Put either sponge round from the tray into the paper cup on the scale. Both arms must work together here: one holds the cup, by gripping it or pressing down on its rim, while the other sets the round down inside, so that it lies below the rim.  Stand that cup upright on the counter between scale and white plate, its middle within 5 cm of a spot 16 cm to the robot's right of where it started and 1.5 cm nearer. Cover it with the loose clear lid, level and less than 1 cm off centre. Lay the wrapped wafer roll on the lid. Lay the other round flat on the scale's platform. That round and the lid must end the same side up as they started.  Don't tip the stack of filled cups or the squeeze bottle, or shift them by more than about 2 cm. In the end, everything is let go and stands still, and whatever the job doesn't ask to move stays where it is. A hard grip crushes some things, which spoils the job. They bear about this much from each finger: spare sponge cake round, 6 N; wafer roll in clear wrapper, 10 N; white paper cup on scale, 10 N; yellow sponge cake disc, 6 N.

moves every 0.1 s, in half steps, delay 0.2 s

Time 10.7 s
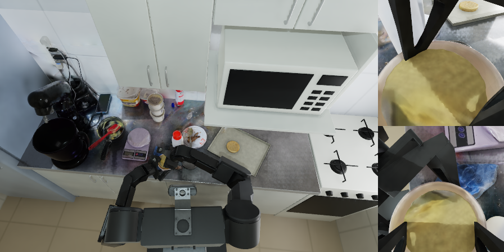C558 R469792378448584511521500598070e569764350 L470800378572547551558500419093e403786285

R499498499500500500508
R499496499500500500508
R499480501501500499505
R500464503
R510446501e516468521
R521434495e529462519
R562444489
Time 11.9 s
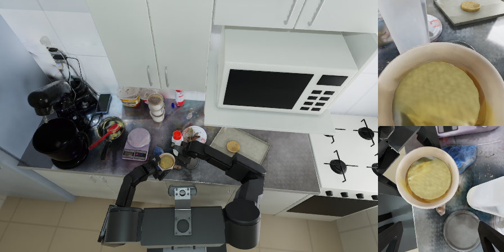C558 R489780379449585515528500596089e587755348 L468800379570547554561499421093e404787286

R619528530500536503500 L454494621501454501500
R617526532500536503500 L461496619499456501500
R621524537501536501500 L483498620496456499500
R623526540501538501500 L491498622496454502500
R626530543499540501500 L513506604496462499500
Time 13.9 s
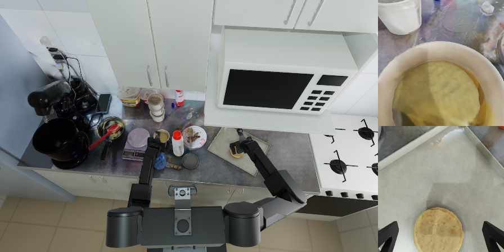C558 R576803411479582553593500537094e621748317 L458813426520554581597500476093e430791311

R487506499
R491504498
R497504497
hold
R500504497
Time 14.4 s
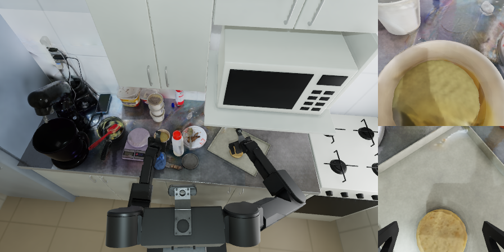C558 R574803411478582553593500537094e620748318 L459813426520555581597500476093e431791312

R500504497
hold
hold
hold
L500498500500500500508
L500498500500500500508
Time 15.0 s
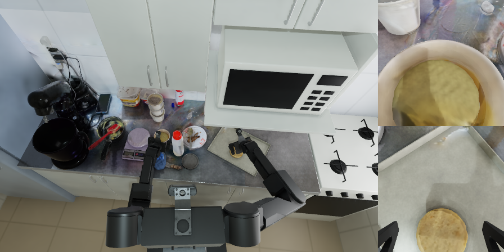C558 R574804411478582553593501537094e620749318 L459813426520555581597500476093e431791312

L500498500500500500505
hold
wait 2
R505510488500504500500 L496494496
R510520477500506500500 L490490493
R511534467500504500500 L484486482
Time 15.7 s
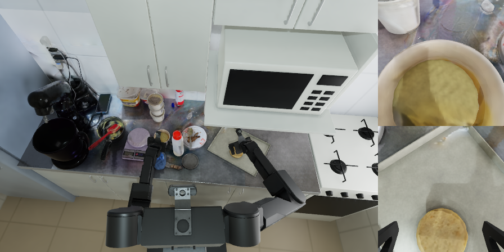C558 R575804411478582553593500537094e620749317 L459813426520556581597500476099e431791312

R513530471501504499500 L479482473
R516528482 L474472454
R512526492501504499500 L470476435
R513526501 L479474416501496501500
R509530502 L490470410506494500500
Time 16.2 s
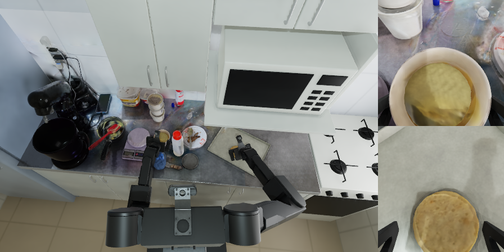C558 R576813405480582554594501533094e620752313 L458807422520555581597500476099e430792308

R501524501 L515482397507490498500
R499518499 L533496390508484500500
R500510497 L574508389508484494500
R501506499 L597512397508486494500
L611510414508484494500
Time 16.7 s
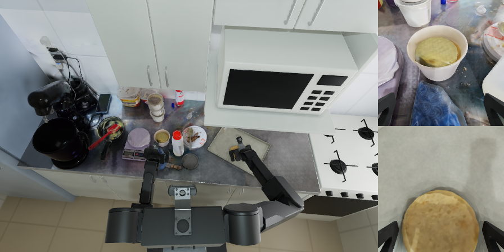C558 R577817406481581555595500532094e619753314 L459803401510551586599503487099e435796287

L617512423507484493500e577496437
Re499504499 L577514451501494493500e520498475
Re499504499 L536516476496506502500e473502500
L531522469500490503500
Re500500500 L537520469500494503500e508498488
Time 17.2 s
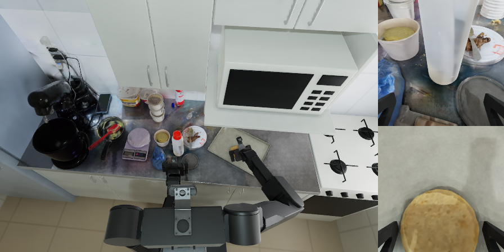C558 R577818406481582555595500532094e619754314 L482802385502543590600499498099e453797272

Re500500500 L545524471491504495500e494500500
Re500500500 L505520486e464502510
L530522470500492503500
Re500500500 L541516473501494501500e515498498
Re500500500 L547518478494502495500e499500510
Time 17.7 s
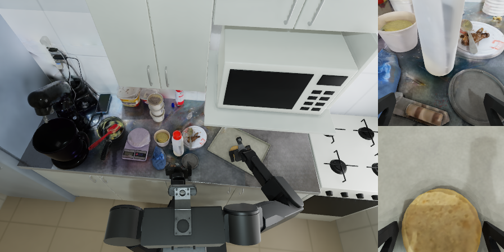C558 R577818406481582555595500532094e619754314 L486803382495541591600502505099e452797273

Re500500500 L504520487e465504517
L527522476502494504500
Re500500500 L537512480503494503500e516500509
Re500500500 L542520481494502497500e504500517
Re500500500 L507516493e471504522
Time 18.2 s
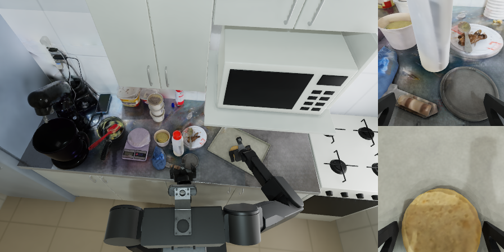C558 R577818406481582555595500532094e619754314 L494804377490539592599501510099e454797275

L526514483503492503500
L553526481504490501500
Re500500500 L560534479e529496519
L539548481492498500500e508498529
L509542502500500508500
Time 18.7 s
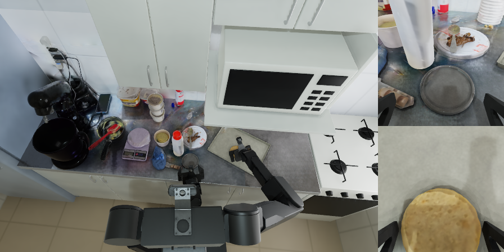C558 R577818406481582555595500532094e619754314 L504805375487536592599498515099e460797279

L505538515
L499524507e493500523
L497514503e489500517
hold
L494510497
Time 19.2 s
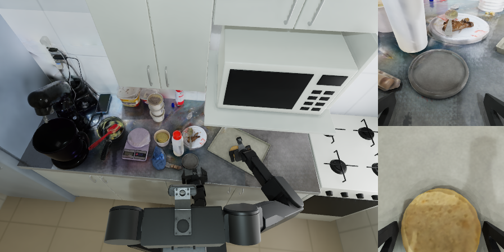C558 R577818406481582555595500532094e619754314 L507812375485537591599499517099e461797283

L493512496
L493512496
L493512496
L496508496
L498506496
L500504497
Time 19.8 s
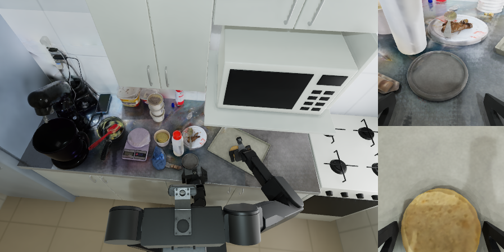C558 R577818406481582555595500532094e619754314 L507812375485537592599500516099e460797285

hold
R500498500500500500492 L498512511500494500500
R500498500500500500492 L494520524500490500500
R500498500500498500485 L494526536497488500500e516494547
R500500500500500500490 L499514548501488499500e517492562
R501500501500500500495 L504500549506496503500
L503510532
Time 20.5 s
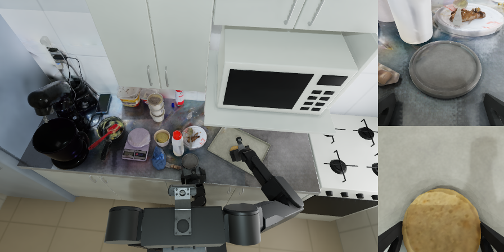C558 R577818406481582554595500533078e619754313 L505818378479539590597500522099e462796288

R501486501 L500506524
R500472500 L497504527e493494543
R500500500 L500500500500500500500
R500500500500500500500 L500500500500500500500
R501502496 L498504479
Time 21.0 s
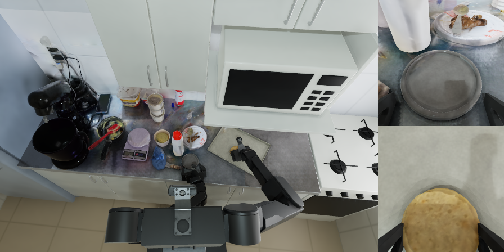C558 R577818405481582554595500532075e619754313 L505818383478538590597499524099e462795295

L505506480
L505498488
L502500491
L502500491
L502500491
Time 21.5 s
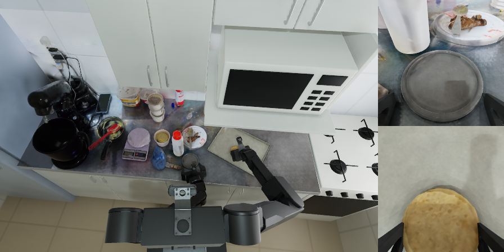C558 R577818405482583553595500532075e619754313 L505818383478537590597500524099e461795296

L504500490
L504500493
L504498496
L506500497
hold
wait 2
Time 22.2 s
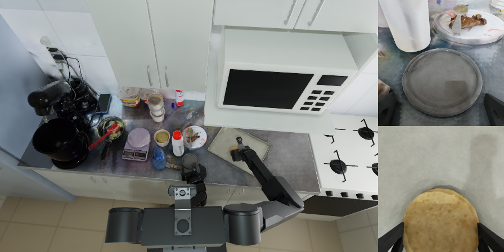C558 R577818405482583553595500532075e619754313 L505818382478538590597499524099e461795295

hold
R501488501 L499498507497500500500
R501476501 L499496513494500500500
R500464500503498500500 L498494523
R500454503506498500500 L496496529e489492544
R500460506506498500500 L494498530e487492550
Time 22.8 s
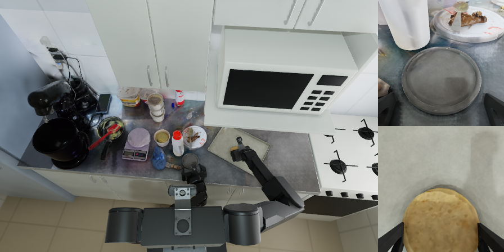C558 R577817404482584552595501532075e619753313 L505818382478540589597499525099e461795296

R499468507506498500500 L494500533502504504500
R499478507 L485506522
R502482507 L487504518
R503486508 L488502516
R503486508 L488502516e488496525
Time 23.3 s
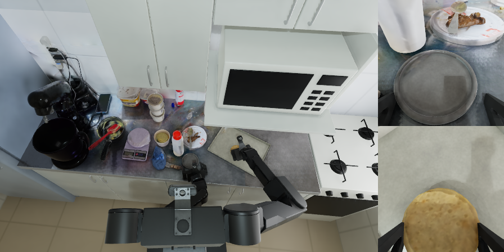C558 R577812404482583553595500533075e621751312 L507818384478541589597498525100e461794301

R502486507 L488502516502500504492e487496523
R502486507 L485502516500500506492
R502490504 L488502508500498503492
R503494503 L492502506
L493502505
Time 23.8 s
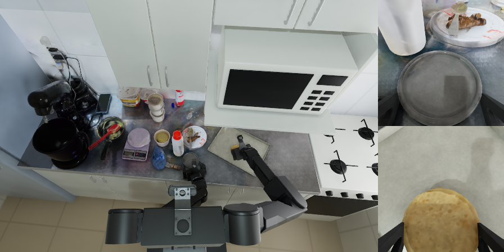C558 R577811405482582554595500532075e621751312 L506818386478541589597499524091e460794303

L494502503
hold
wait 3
L503498497500500500510
L504498496500500500510
L504496496500500500507
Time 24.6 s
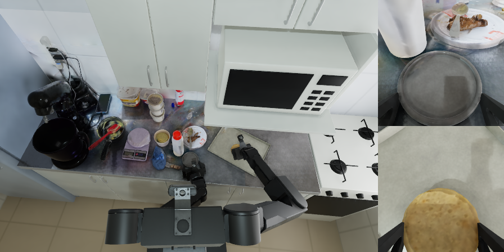C558 R578811405482582554595500532075e621751312 L505818386478541589597499524092e460794304

L503498497
L501498501
L500498506
L499496510
L496496513e494494522
L495496514e493494523
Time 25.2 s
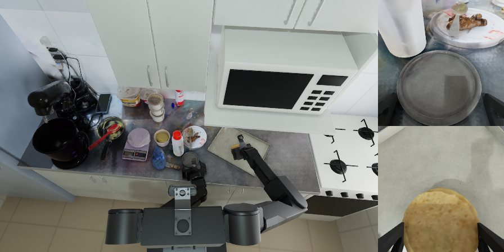C558 R578811405482582554595500532075e621751312 L506818387478541589597499524099e460794304

L496498513
L499498504
L506498500
L506496500
L504496501
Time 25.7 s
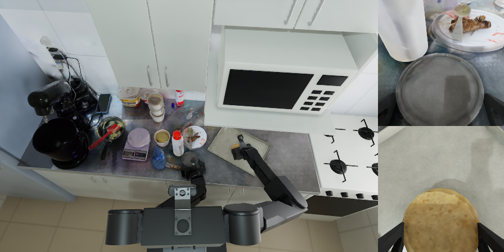C558 R578811405482582554595500532075e621751312 L504819389477541588597500525099e459793307

L504496501
L506496500
L506496500
L504496501
L504496501
L504496501
L504496501
L504496501
L504496501
L504496504
L503496508503502500500
L502496507
L497498503
L497496503
L497496503
L497496503501498501492
L497496503501498501492
L500496503503500500495
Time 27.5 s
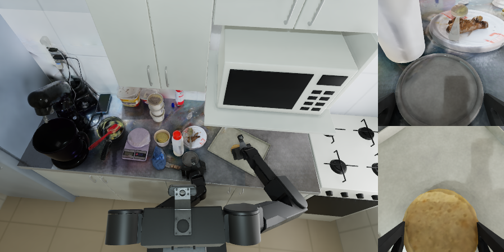C558 R578811405482582554595500532075e621751312 L505819389478540589597500524098e459793307

L501496501501500499495
L500500497499498499495
L503498497500500500505
hold
hold
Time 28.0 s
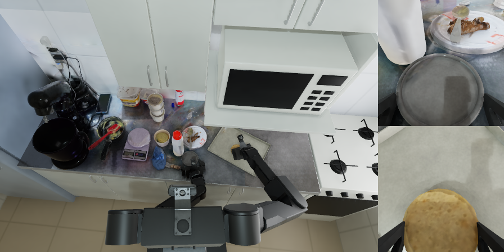C558 R578811405482582554595500532075e621751312 L504818390478540589597500524096e459793308

hold
L503496494
L504494490
L506486484
L508478480
L509472478
L505472477
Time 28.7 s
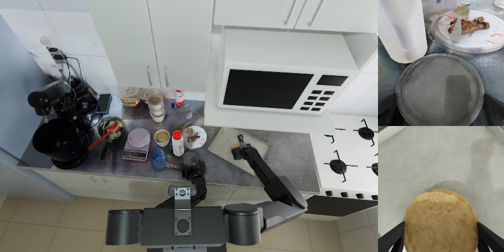C558 R578811405482582554595500532075e621751312 L505817388477541588597500525096e459793308

L502478483
L502484489
L498490496e501504490
L497494500e501504490
L497502497
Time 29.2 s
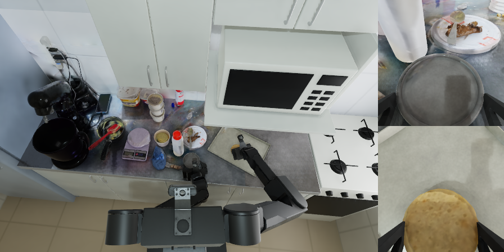C558 R578811405482582554595500532075e621751312 L507812384478540589597500524096e458793308

L500504494
L498504493
L500504494
L503504494
L501504496
hold
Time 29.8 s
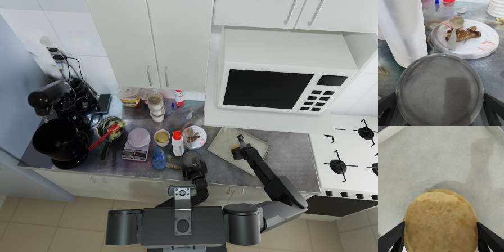C558 R578811405482582554595500532075e621751312 L506811385478539589597500524096e457793308

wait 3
R463498493500496500500 L478494471500510500500
R429496486500490500500 L454488441500522500500
R382496478500482503500 L416480434503532500500
R347504471499478504500 L399474445503532500500e333498445
R336504469500474506500 L386452482506528497500e336478463
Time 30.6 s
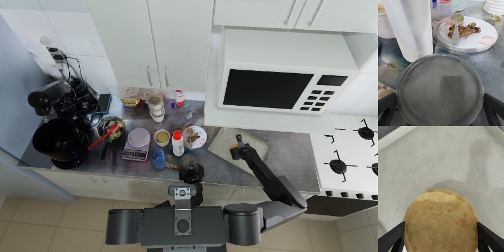C558 R573809404482582554594498534075e620752313 L500810378486541590599501515096e446794304

R342504469500476506500 L377450507503522494500
R353506471500478503500e436558528 L369444537504520498500
R349510470499478504500e428560529 L373440552506520500500
R346514467497478506500 L381434573511520500500
R353522463497478503500 L385434587513518501500e389416512
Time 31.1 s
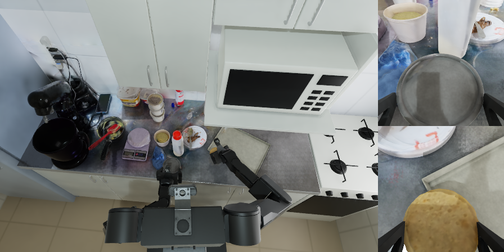C558 R541809398474582551587498549075e608762320 L473806375510544589599499490096e407786297

R371522472499482504500 L410452589510512504500e430438520
R387528475499484504500 L434474586507504504500
R427538482497490500500 L471494571
R460548490497494497500 L484504553
R484538496 L494502530
